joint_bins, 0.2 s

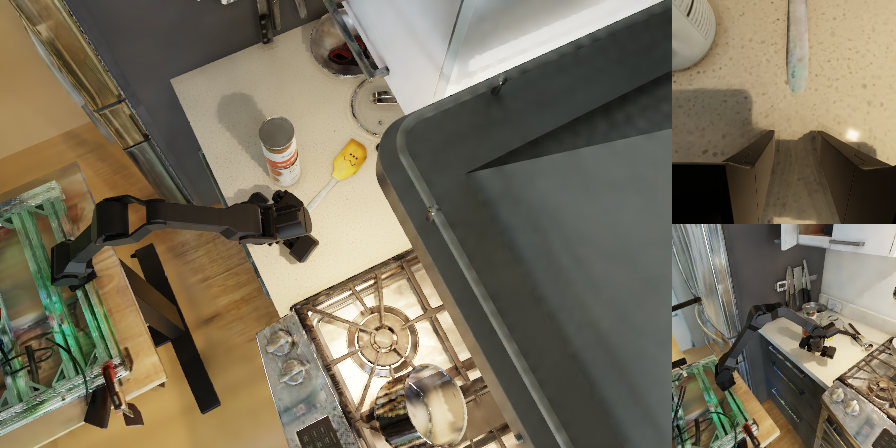R joints -28 128 90 -33 -18 -39, 459 -181 15, 43 13 -89, 25 -97 -2, 31. Camera 289 -611 1466, 17 24 -95, 82 -57 0

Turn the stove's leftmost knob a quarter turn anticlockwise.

128 126 130 123 128 128 108
